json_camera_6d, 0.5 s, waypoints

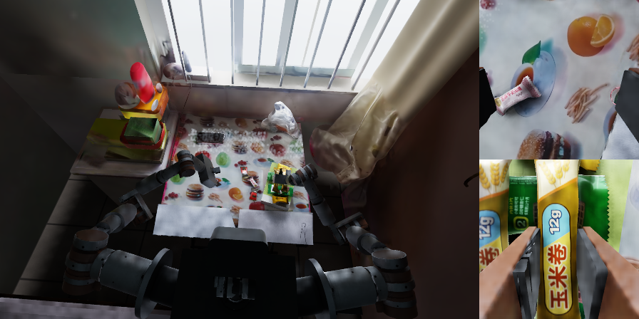R 242 114 1310, 4 11 99, 99 12 -5, 19. L -119 93 1257, 39 38 84, 28 82 -50, 72. Camera 1249, 1 -53 -85
{"right": {"position": [0.242, 0.114, 1.310], "rotation": [0.130, -0.986, 0.106, 0.991, 0.124, -0.054], "gripper": 0.019}, "left": {"position": [-0.119, 0.093, 1.257], "rotation": [0.879, -0.430, -0.207, 0.281, 0.817, -0.504], "gripper": 0.072}}

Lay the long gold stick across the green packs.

{"right": {"position": [0.242, 0.114, 1.312], "rotation": [0.130, -0.986, 0.104, 0.991, 0.125, -0.057], "gripper": 0.032}, "left": {"position": [-0.119, 0.093, 1.257], "rotation": [0.879, -0.429, -0.207, 0.280, 0.817, -0.504], "gripper": 0.072}}
